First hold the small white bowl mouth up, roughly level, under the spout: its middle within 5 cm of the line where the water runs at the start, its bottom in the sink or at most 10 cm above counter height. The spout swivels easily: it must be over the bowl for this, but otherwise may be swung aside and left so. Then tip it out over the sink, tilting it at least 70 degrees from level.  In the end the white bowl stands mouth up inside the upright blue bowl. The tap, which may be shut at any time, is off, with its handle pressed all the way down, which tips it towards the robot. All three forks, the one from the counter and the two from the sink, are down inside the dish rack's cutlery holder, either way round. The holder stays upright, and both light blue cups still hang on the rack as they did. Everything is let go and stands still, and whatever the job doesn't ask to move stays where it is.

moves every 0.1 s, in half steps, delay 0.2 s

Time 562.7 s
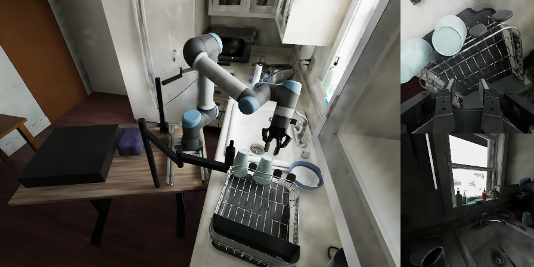C541 R580664407477587456559476422036

R476536642523544471500
R476538642522544473500
R477538644523544471500
R477542641522542473500
R477542638522542473500
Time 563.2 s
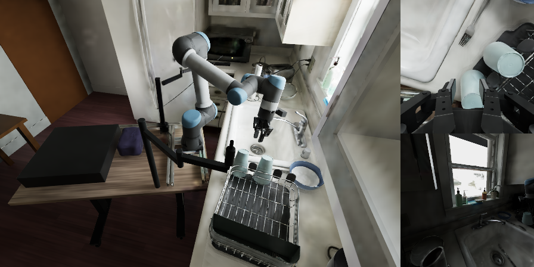C541 R574673439487597479523483404036

R481552627518540478500
R485562619518538481500
R494580605513536484500
R496590595510534487500
R504606579505530493500
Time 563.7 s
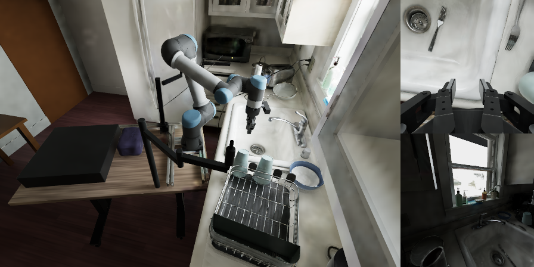C541 R570686467500600496490496401036

R508616571504528499500
R512630562504526502500
R511632558502526503500
R512634554502524503500
R515630554501522504500
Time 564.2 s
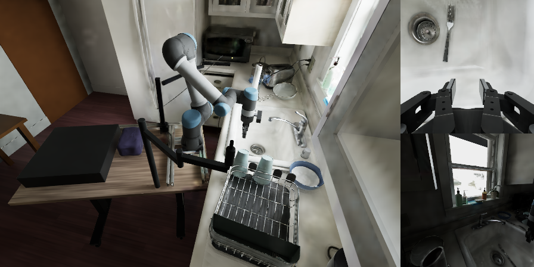C541 R572709481502600499469500405036

R524624550500518503500
R531614545500512503500
R540602537501506502500
R546594535
R547578529
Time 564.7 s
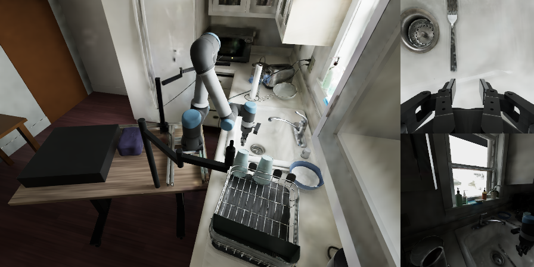C541 R577737492500600499455499411036

R542566523
R527538514
R516522510
R507506505
R504504505
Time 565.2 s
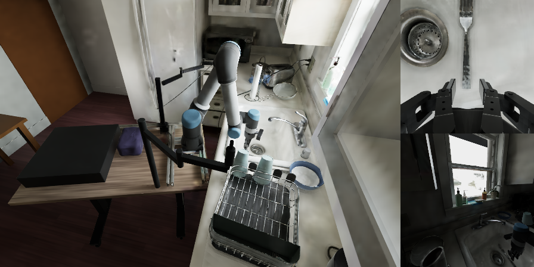C541 R585752497500600500455500411036

hold
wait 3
R503508500
R502514499
R503530498
R503542495
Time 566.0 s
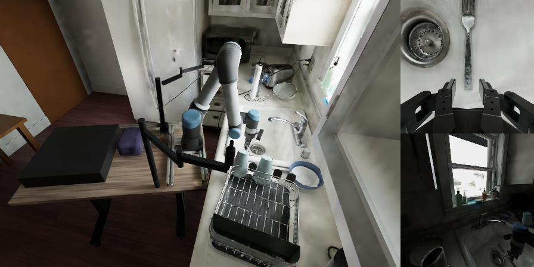C541 R585753498500600500455500411036

R503546495
R502540496
R502530499
R502528499
R502520499
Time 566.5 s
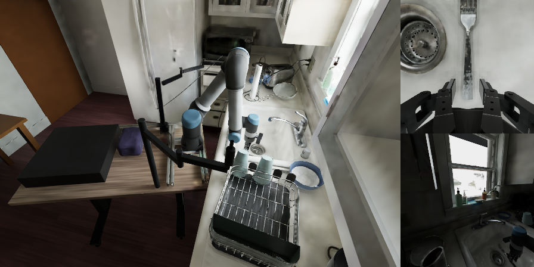C541 R586761497500600500455500411036

R502512499
R500504500
hold
hold
hold
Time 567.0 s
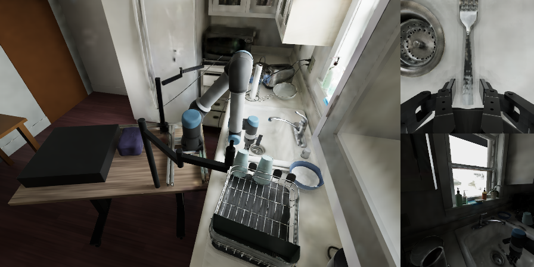C541 R586765497500600500455500411036

R499502498
R499504498
R500504500
R500504500
R500504500
R500504500
R500504500
R502504499
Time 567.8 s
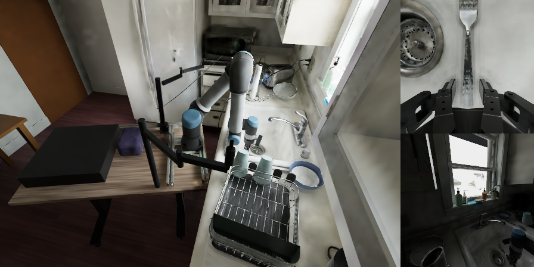C541 R586766497500600500455500411036

R502504499
R502504499
R500504500
R500504500
R500504500
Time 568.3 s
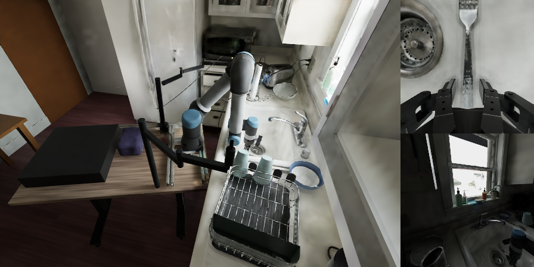C541 R586767497500600500455500411036

R502504499
R500500500
R500500500
hold
R497496500
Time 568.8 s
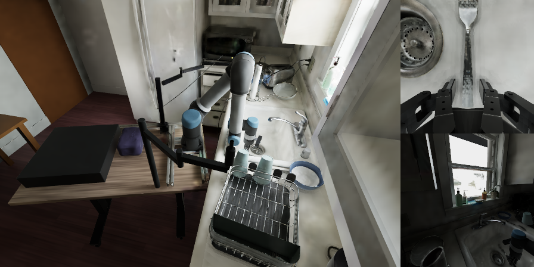C541 R586767497500600500455500411036

hold
R500494500
R502494499
R502492499500500500464
R502494499500500500464
R502494499500500500465
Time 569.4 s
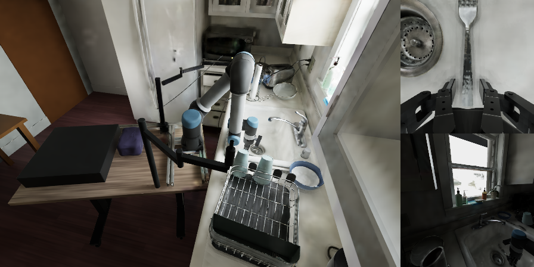C541 R585766497499600500455500411035

R502496499500500500480
R502498499500500500484
R504498499499500498484
R504498499499500498484
R502498499
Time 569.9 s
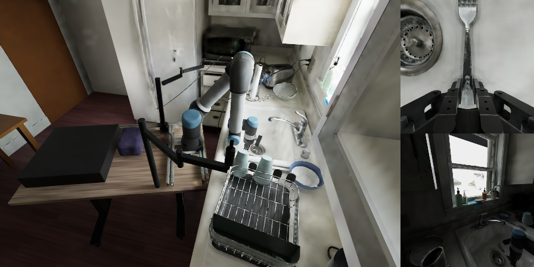C541 R585766497499600500455500411016

hold
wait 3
R500490500
R500480500
R496448495500502500490
R490426490500504500490
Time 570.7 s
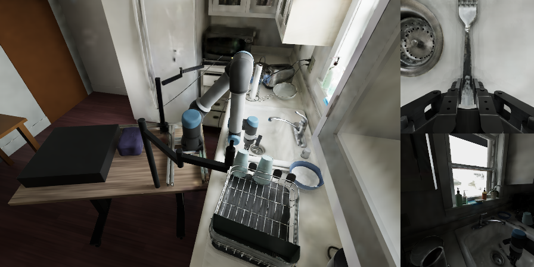C541 R586765497500600500455500411016

R473394476500512500490
R461380464502518499490
R455368457502522499490
R459368456502518499490
R468366457500510500490
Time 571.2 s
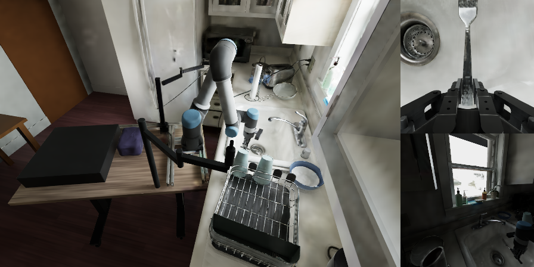C541 R581745492500600500448500414016

R476364457500500500490
R488362459500490500490
R495360458500484500490
R500360459500480500490
R503358459500480500490
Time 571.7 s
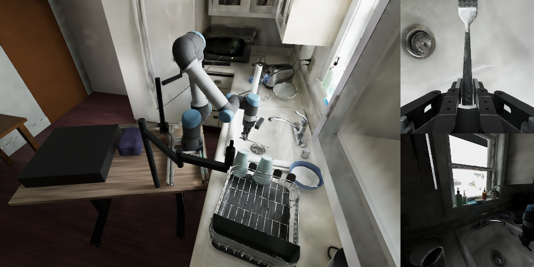C541 R575714483500600500446500416016

R503360459500480500490
R503360459500480500490
R501366453498478501490
R500372449498476504490
R495388433495472509490
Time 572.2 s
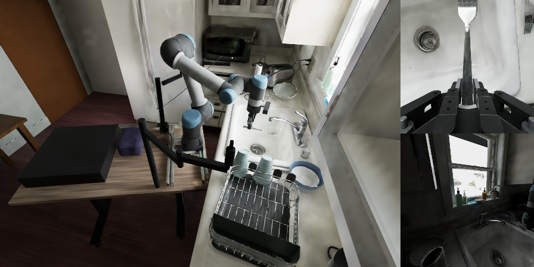C541 R575682474500600500460500408016

R492400422493470513490
R487424400489468519490
R483438388489466524490
R479456371485462530490
R477464365483458534490
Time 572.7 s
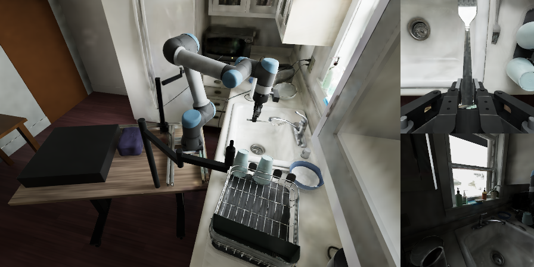C541 R574659457491599494483493402016

R475474356482456535490
R474476355482456535490
R474476352482458535490
R477476352482458535490
R477476352480458536490
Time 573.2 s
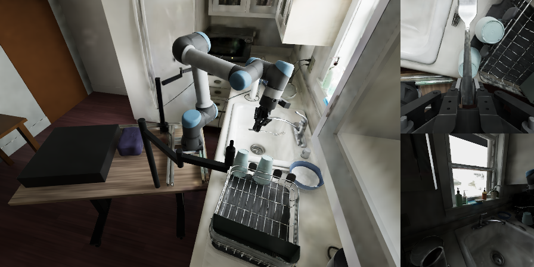C541 R568650423470591472523478405016

R477476352480456536490
R475476353480456536490
R475478353482458535490
R474478355482458535490
R475480353483458537490
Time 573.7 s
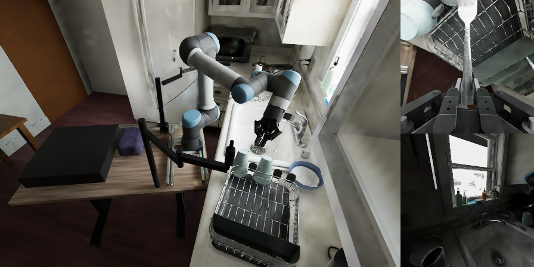C541 R562644389461575446559476423016

R475480353483456537490
R476482355483458537490
R475482363483460534490
R477484372483462534490
R483490398487470526490
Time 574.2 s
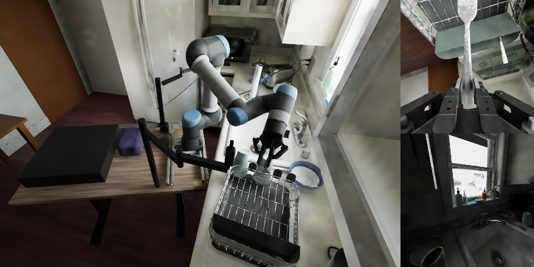C541 R558638360464556425584485448016

R488494420491476520490
R494498454496488511490
R496500473498494507490
R498504491
R498504494
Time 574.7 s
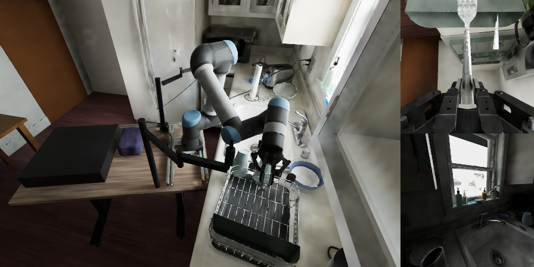C541 R555635341472544415594496467016

R499506496
R499506496
R500506497
R499504498
hold
hold
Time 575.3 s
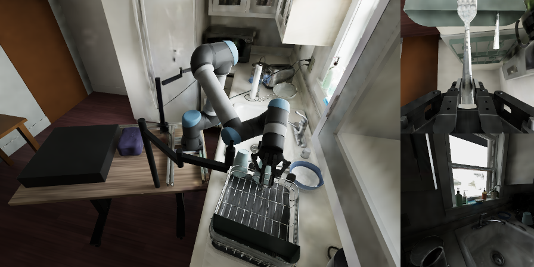C541 R555636340472544415594496467016

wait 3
R499500496498500501490
R498500491497500502490
R493498472485502507490
R488496456476504512490
R480496437463506517490
R478494428459506520490
R477500426459506520490
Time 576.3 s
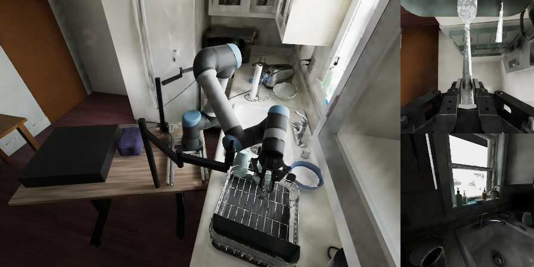C541 R553635333468530410594498465016

R479502429465506517490
R481518441479506512490
R482528448489504506490
R483542460503502498490
R484546464509500495490
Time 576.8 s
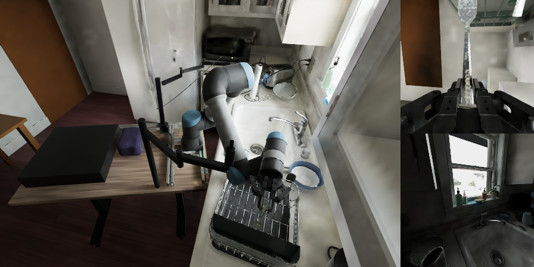C541 R548638318462505408592500462016

R489552473513500494490
R491554476513500494490
R495556484513500494490
R494554487513500494490
R494556489513500494490
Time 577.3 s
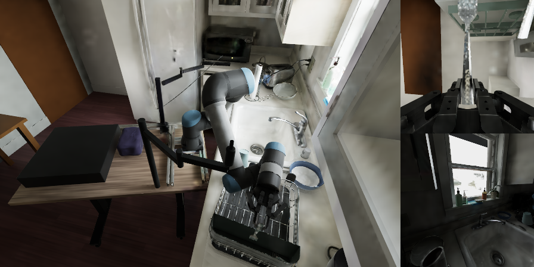C541 R546649312462514409592500462016

R494556489513500494490
R494556489513500494490
R494556489513500494490
R495550491512502496490
R497544493512500496490
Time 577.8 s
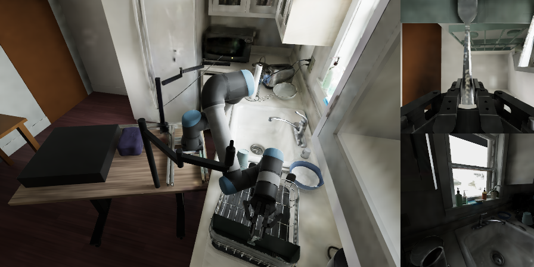C541 R545661309463525411592500462016

R496530495507500497490
R498518497
R500504500
hold
hold
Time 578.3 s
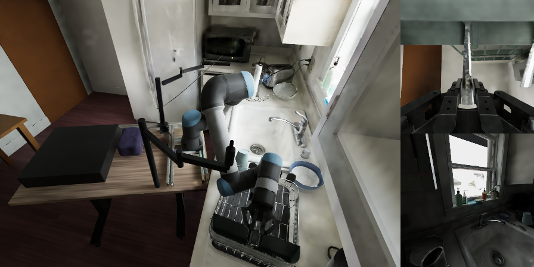C541 R544667308463531412592500462016

hold
R500500500500500500514
R500500500500500500512
R501500502500500500512
R502500503500500500506
R502498506
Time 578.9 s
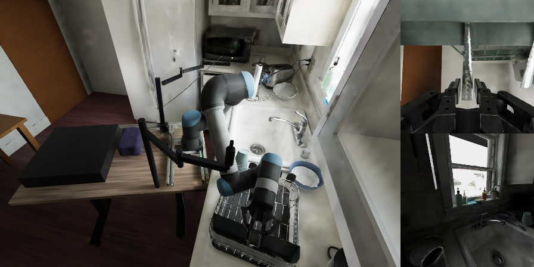C541 R544667308463531412592500462025

R502496506
R512484524
R518472542
R532460569504500499500
R538456580509500495500
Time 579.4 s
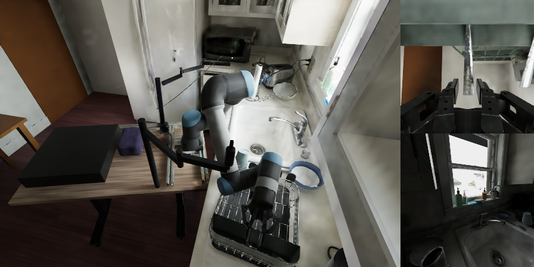C541 R545666312463531412592500461028

R554452600521498491500
R561452612528496488500
R569452624534496485500
R570452626534498485500
R573460626533504481500
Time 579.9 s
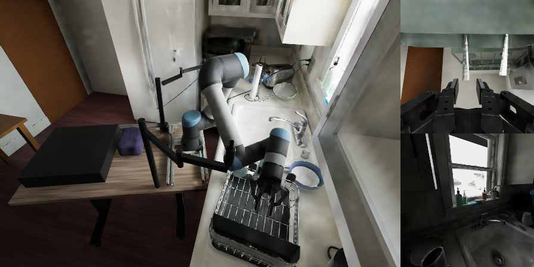C541 R555658331466545418593501462028

R573466626532508479500
R576486624529520472500
R576498621529530469500
R579520618527548460500
R579528618528556458500
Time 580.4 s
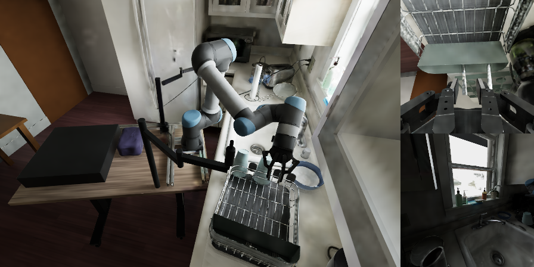C541 R571652359470570435589497455028

R582540619526564456500
R584544618526566456500
R586548618526568456500
R586548618528568455500
R584548615528566458500
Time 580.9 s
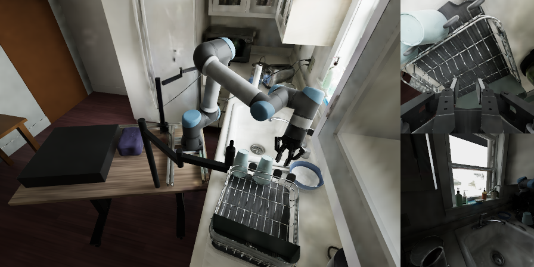C541 R589660386474591466556486418028

R583548613528564458500
R573558601523558464500
R564566590519554467500
R544578565513544477500
R533584551510536484500
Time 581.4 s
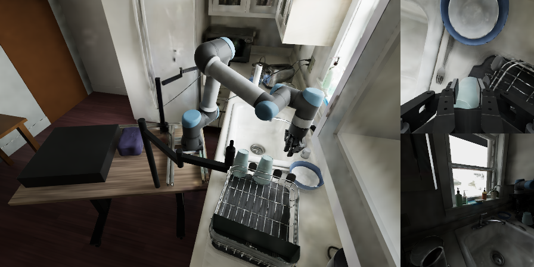C541 R607672410496600494505494400028

R517594530505526493500
R509602521503522498500
R502594512501516502500
R503580510501514502500
R502548506501508502500
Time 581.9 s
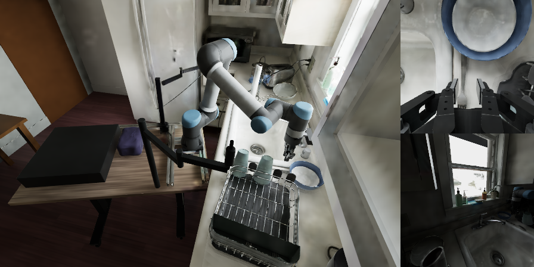C541 R612693419504600500480500402028

R502530506
R500510503
R500506503
hold
hold
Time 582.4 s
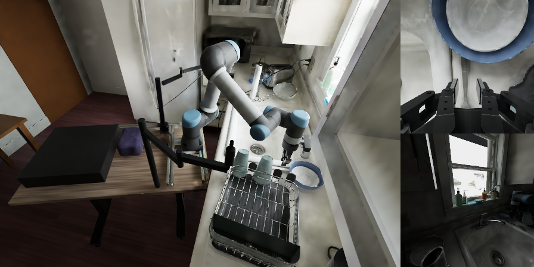C541 R613701420503600500475501403028

R501504502
R501508502
R498524504500500503500
R495536504501498504500
R495548504501496504500
R495550504501496504500
R497548502
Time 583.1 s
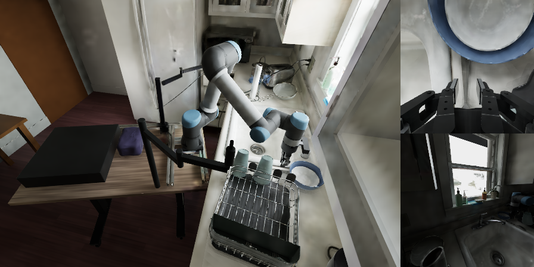C541 R612706420502600500475501403028

R498542501
R500536500
R500532500
R500522500
R500512500
